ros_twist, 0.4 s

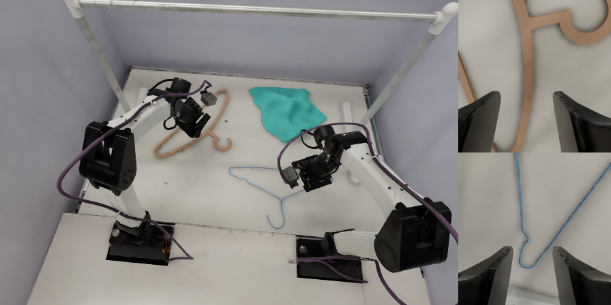R 221 -234 97, -6 24 -97, 89 45 6, 41. L 383 187 87, 34 -34 -88, -70 -72 1, 52. Camera -105 25 856, 46 2 -89, 9 -100 2

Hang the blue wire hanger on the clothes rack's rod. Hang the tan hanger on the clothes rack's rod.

right_twist: {linear: {x: -0.001, y: 0.000, z: 0.000}, angular: {x: 0.00, y: 0.00, z: 0.00}}
right_gripper: {position: 0.040}
left_twist: {linear: {x: 0.002, y: 0.000, z: 0.001}, angular: {x: 0.00, y: -0.01, z: 0.00}}
left_gripper: {position: 0.052}
